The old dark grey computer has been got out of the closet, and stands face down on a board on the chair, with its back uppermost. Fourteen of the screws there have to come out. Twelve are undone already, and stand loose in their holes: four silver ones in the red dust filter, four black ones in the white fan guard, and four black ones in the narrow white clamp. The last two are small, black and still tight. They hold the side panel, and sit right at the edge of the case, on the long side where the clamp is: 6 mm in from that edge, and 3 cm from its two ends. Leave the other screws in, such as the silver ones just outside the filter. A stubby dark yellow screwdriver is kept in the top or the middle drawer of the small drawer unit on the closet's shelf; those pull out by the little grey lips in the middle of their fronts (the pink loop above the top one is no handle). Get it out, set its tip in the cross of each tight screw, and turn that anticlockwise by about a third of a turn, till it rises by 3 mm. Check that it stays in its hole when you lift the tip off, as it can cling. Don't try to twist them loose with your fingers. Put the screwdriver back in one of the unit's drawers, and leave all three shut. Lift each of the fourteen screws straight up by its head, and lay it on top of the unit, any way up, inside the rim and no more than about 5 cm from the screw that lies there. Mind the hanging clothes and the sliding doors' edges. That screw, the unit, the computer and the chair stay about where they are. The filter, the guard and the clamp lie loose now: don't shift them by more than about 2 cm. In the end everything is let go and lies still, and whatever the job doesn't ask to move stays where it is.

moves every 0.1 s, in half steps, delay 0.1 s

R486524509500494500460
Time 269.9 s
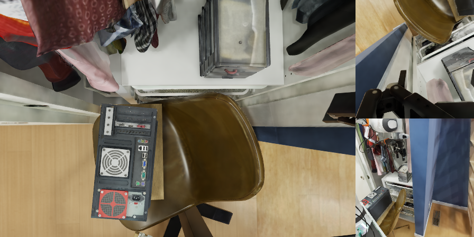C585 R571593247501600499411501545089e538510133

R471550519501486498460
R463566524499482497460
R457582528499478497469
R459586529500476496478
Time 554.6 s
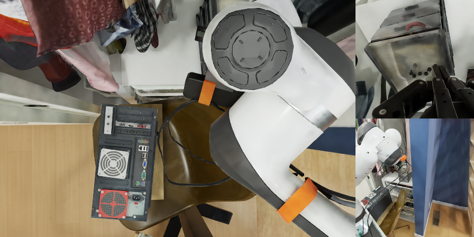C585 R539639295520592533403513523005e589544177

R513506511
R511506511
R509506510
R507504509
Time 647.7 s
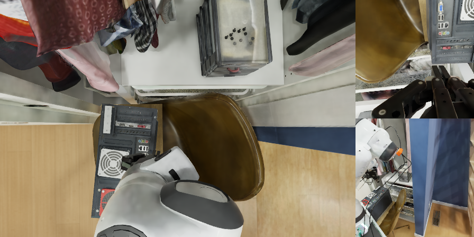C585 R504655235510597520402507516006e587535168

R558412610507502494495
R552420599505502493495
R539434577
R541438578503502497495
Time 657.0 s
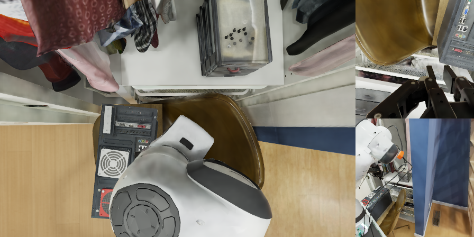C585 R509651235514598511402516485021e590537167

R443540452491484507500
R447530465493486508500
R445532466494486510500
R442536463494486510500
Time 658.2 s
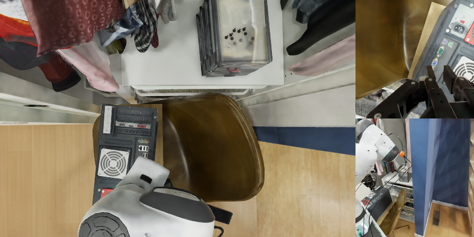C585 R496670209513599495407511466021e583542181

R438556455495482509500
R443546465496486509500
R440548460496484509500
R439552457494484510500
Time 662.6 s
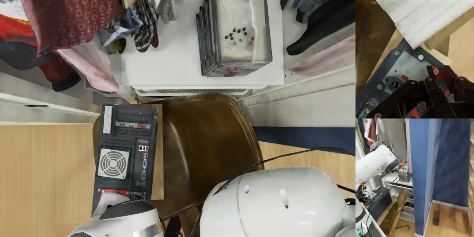C585 R477705178510598483416499446021e564570208

R503496499
hold
hold
R501498503
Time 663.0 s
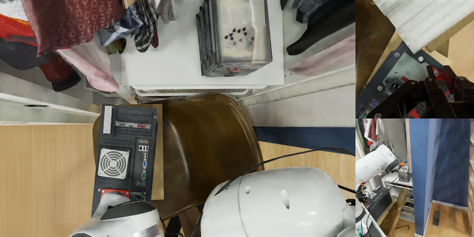C585 R478705178510598483416499446021e564570208

hold
hold
hold
hold
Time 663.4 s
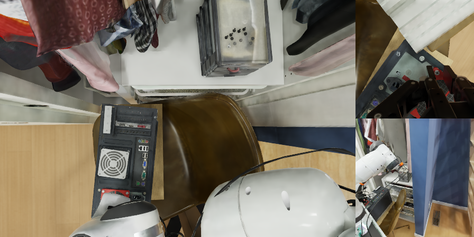C585 R478705178510598484416500446021e564569208

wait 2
R496504499
R494506498
R494508498
R494510498
R494512498
R494514498
R496516499
R497518497
R497518497
R497518497
R497516497
R495516496
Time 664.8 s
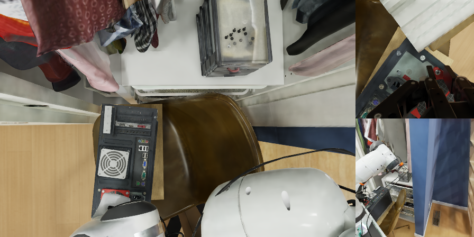C585 R478705178510598484416500446021e564570208

R495514496
R492512499
R491508501
R491506501
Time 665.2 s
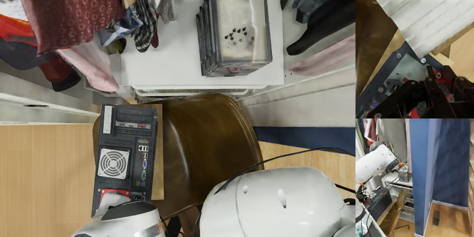C585 R478707178511598484416500445021e563570208

R496502500
hold
hold
hold
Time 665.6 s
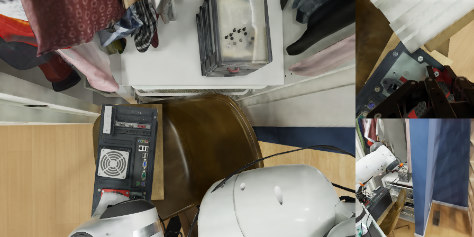C585 R477707178510598483416499446021e563572209

hold
R502500501501500498480
R502500501501500498480
R502500501501500498483
R502500501501500498493
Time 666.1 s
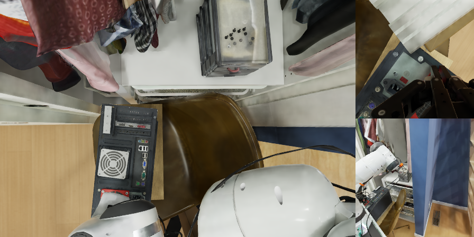C585 R477707178510598483416499446006e563572209

R502500501501500498495
R502500501501498498495
R502500501500498500495
hold
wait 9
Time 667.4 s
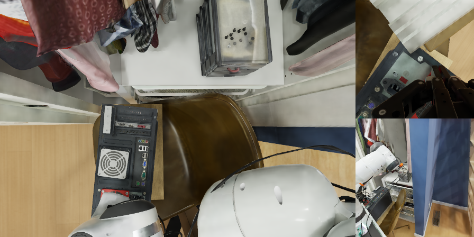C585 R477707178510598483416499446006e563572209

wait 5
R504496500
R504496500
R504492500
R504490500
R504488500
R504486500
R504484500
R504480500
R505476498
R503472497
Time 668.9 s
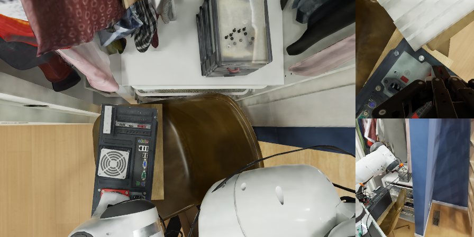C585 R477707178510598484416500446006e564571208

R504460495
R505452493
R517430524503506497495
R529414554506510496495
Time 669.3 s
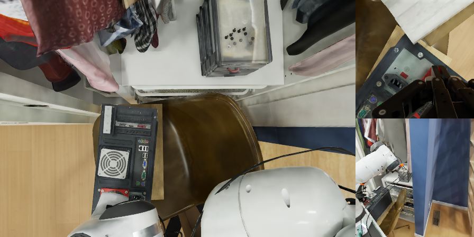C585 R476703179509598484416499446006e567569207

R545396584512514496495
R559388598514518497495
R570384596517520496495
R576386591519522495495
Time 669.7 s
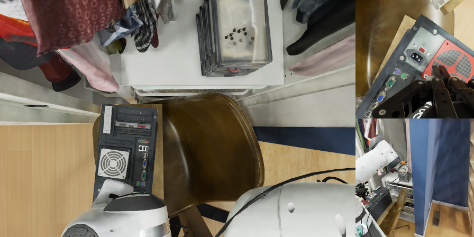C585 R481690195508599490411502454006e575559199

R578390586519522495495
R578392586517522494495
R578396586517522494495
R578398588517522494495
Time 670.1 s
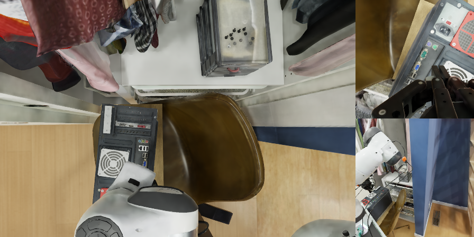C585 R491674211508600499407507465006e584547185

R576402587517522494495
R575404589517524496495
R574406593517524496495e525460418
R573404599519524496495
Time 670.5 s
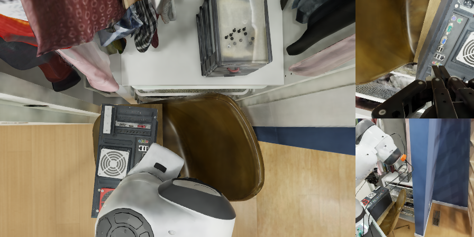C585 R503661225510599507403511476006e591541172

R573406605518524498495
R572408609518524498495
R564418600515522499495
R556428588513520501495
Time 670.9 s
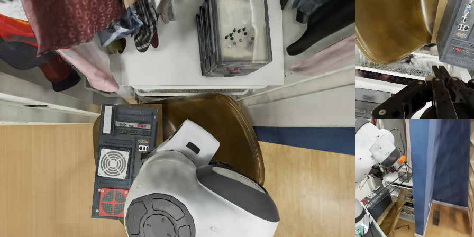C585 R514649240512598516402514489006e594539163

R548436581511518500495
R533450558506514500495
R535454559507514498495
R540454564509516499495
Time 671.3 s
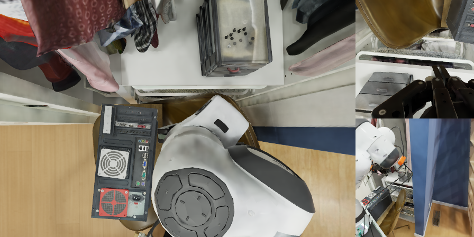C585 R521643250513597520401514496006e595539160

R549450574511516500495
R541458561509514499495
R546462565510514497495
R549466573510514497495
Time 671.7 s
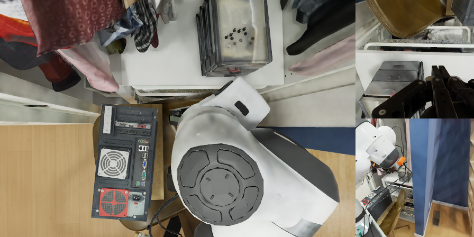C585 R526639258513596523401513503006e596538160

R558466584512516496495
R547472572510514495495
R545480577512514496495
R545486584514514497495
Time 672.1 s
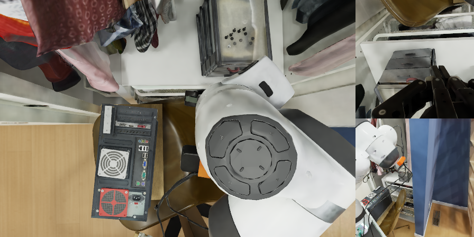C585 R534636266516595526401514510006e595539161

R550488594516516498495
R536488578513514499495
R534496578513514501495
R530500574513512501495
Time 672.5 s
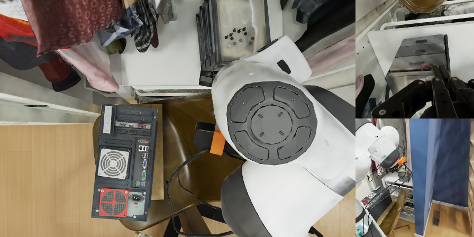C585 R541636275519594528402515515006e595540164

R530506574513512501495
R525506568513512501495
R521502557513510501495
R514502548510508502495
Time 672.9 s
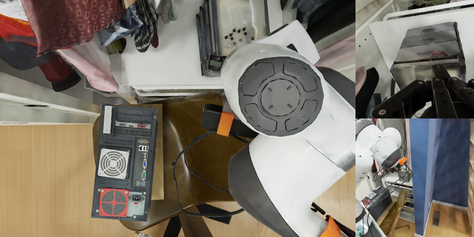C585 R545639283521593531403515519006e594541167

R509502542509506504495
R507504537507506503495
R504504534507506505495
R502506533507506505495
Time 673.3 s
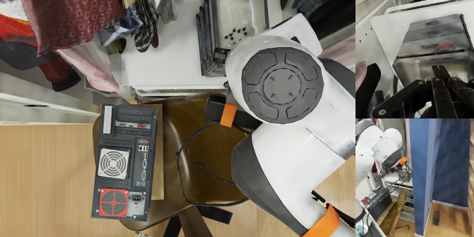C585 R548640286522592531403516520006e593542169

R502506533507504505495
R500506532507504505495
R498504527506504507495
R493500523504504506495
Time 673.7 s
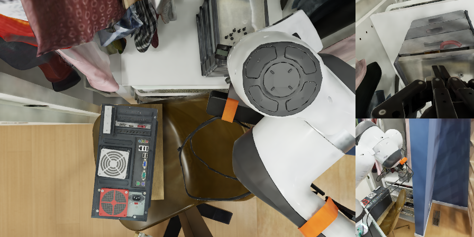C585 R549642288522592532403517520006e593542170

R492498521504504506495
R493496519504504506495
R494498517504504506495
R494498517504504506495
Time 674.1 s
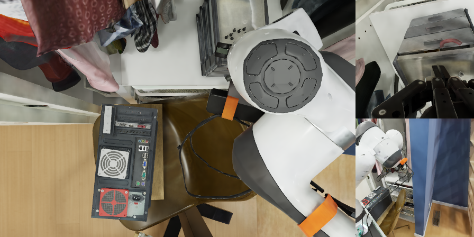C585 R549642289522592532403516521006e593543171

R495498513504502506495
R495500509
R497500503
hold
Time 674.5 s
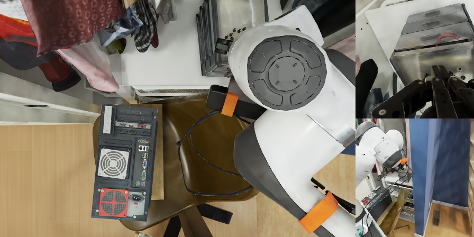C585 R548641290520592534403513522006e593543171

hold
hold
R500500500500500500515
R501500498500500500515
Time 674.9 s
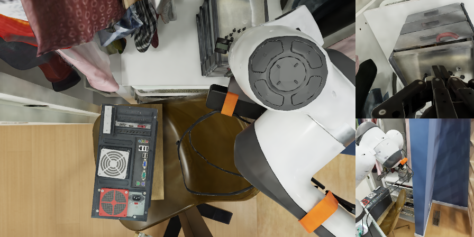C585 R548641290520592534403513522006e593543171

R501500498500500500514
R501500498500500500511
hold
hold
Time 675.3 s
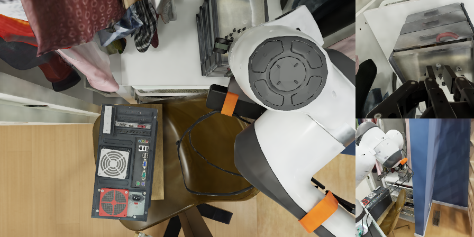C585 R548641290520592534403513522021e593543171

hold
hold
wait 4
R478478474498500499500
R455456450496500500500
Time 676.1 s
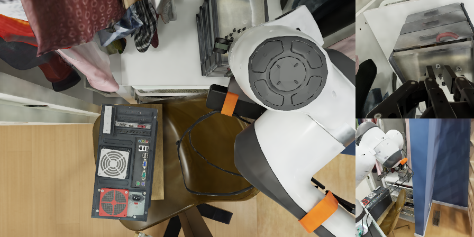C585 R548641290520592534403513522021e593543171

R438452427493498502500
R438456412491500501500
R447468403489500496500
R471482420490502494500
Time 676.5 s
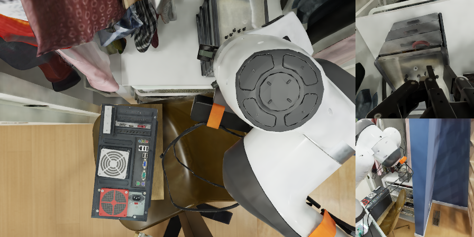C585 R536635282514593533402508520021e593540168

R473494421490502492500
R470502422490502494500
R460506414490502494500
R473502430491502495500
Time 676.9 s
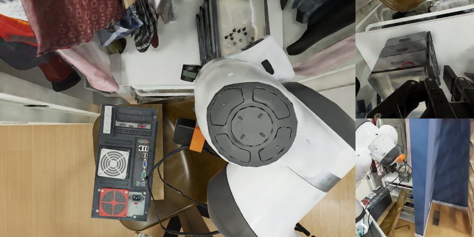C585 R528636273513595529402507519021e592538165

R473508430491502495500
R472512429491500495500
R464518422491500495500
R472512438493500495500
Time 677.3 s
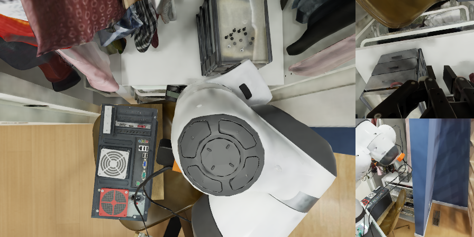C585 R522640264511596526402507517021e592537165

R471516437493500495500
R468522438493500495500
R457528432493500497500
R464518448494500498500
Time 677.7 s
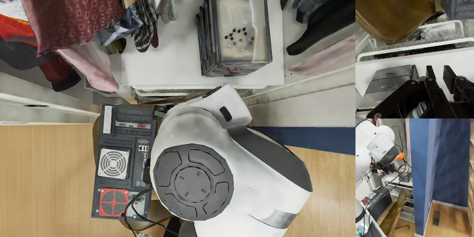C585 R516645254511597522402507517021e592537165

R460524448494500498500
R457528449494500498500
R451538443494498500500
R462530455
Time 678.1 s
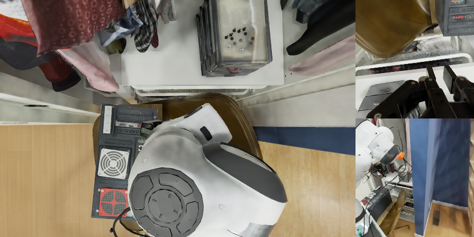C585 R510650246510598519402507516021e590537167

R462534455496498499500
R459538456496498499500
R453546450496498500500
R462534464
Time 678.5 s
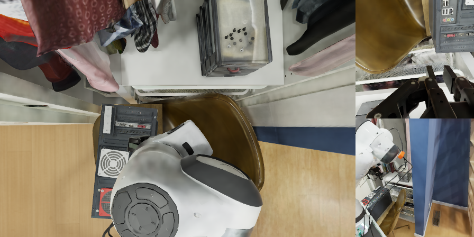C585 R503656238508599514401506516021e588538171

R462536464501496498500
R460540465501496498500
R453548456500494500500
R464538467
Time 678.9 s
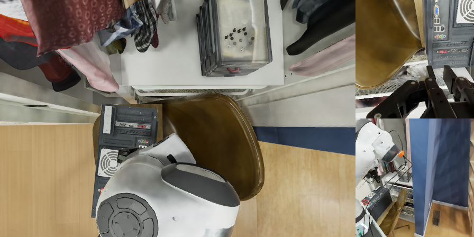C585 R497663231507599511401505515021e585539176

R460538465500496500500
R456542464500496500500
R451550455497496501500
R458540465
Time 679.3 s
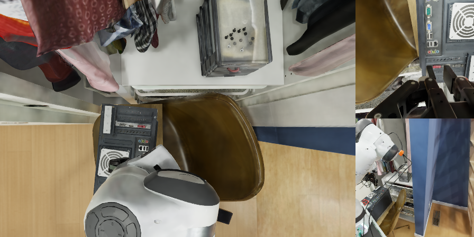C585 R491670224506599509401505515021e581541182

R452542462499494502500
R449544461499494504500
R441552454496494505500
R450542464496494505500
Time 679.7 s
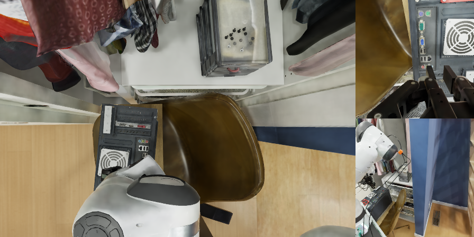C585 R486677218506600507401505513021e576543188

R443544463496496505500
R438546466495496507500
R432554459495496507500
R441544469496496505500
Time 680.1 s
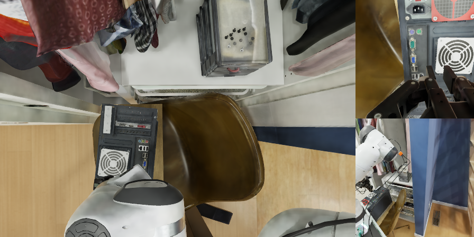C585 R480684211504600504401504512021e572548194

R438546466496496505500
R435548464495494507500
R428554459495494507500
R438544466495496507500
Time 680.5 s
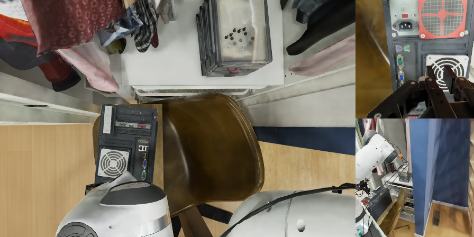C585 R473690205502600502401502511021e567555201

R436542467496496505500
R436538471
R440536473
R444534474
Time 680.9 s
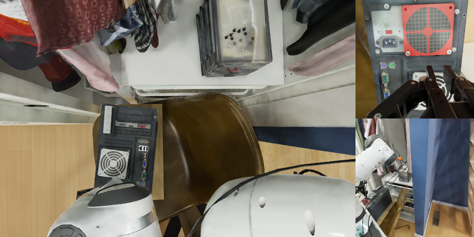C585 R466696200501600499401501511021e561561206

R453528478
R468528490
R479526498
R488526504
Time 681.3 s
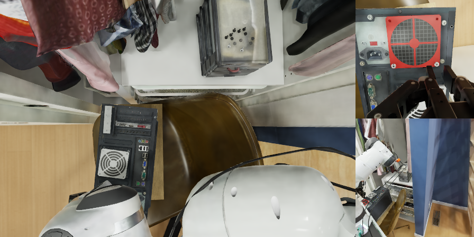C585 R461699198500600499401500510021e557565208

R490526503
R489526500
R489524496
R487522495
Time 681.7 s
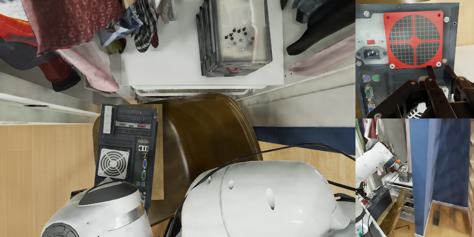C585 R462702199500600499401500511021e557567209

R487516495
R487512495
R487508495
R488506493
